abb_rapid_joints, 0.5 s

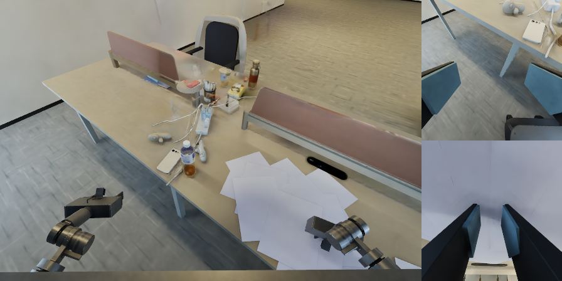R joints 102 -83 64 76 -1 -75 52, 352 -436 23, 23 -12 -97, 44 90 0, 25. L joints -79 -91 106 -99 21 43 -25, 480 402 112, 75 1 -67, 2 -100 1, 82. Torso joints 119. Base. Camera 71 3 846, 70 -1 -71, -1 -100 1
T_ROB_R: MoveAbsJ [102.1,-83.3,64.0,76.2,-0.6,-75.0,51.9], vmax, fine, tool0;
T_ROB_R: g_MoveTo 25.4;
T_ROB_L: MoveAbsJ [-78.9,-91.0,105.6,-99.1,21.3,42.9,-24.6], vmax, fine, tool0;
T_ROB_L: g_MoveTo 82.0;
Set_torso [119.0];
Set_base [0.0,0.0,0.0];

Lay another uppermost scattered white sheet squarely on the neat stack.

T_ROB_R: MoveAbsJ [102.6,-83.7,64.0,74.8,-0.8,-74.6,52.1], vmax, fine, tool0;
T_ROB_R: g_MoveTo 26.0;
